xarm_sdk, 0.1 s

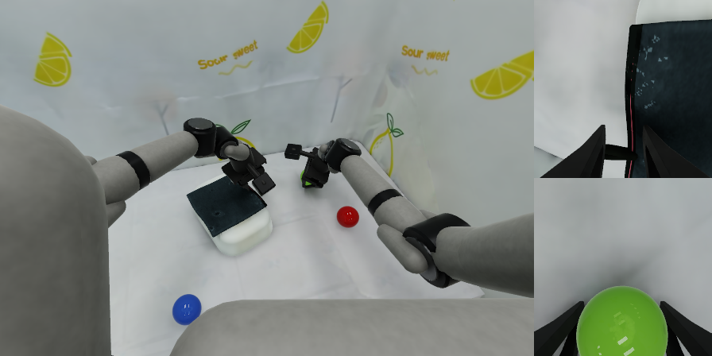R 641 -72 25, 28 27 -92, 93 -32 19, 59. L 561 102 84, 12 -17 -98, -57 79 -21, 29. Base. Camera 61 59 626, 69 0 -72, 0 -100 0
right.set_servo_cartesian([641.3, -72.2, 24.5, 168.6, -19.9, 75.2])
right.set_gripper_position(559)
left.set_servo_cartesian([561.2, 102.0, 84.1, -167.9, 0.1, -144.2])
left.set_gripper_position(275)
base.move(0.0, 0.0, 0.0)

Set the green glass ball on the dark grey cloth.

right.set_gripper_position(172)
left.set_servo_cartesian([559.6, 103.0, 82.9, -168.1, 0.1, -143.9])
left.set_gripper_position(287)
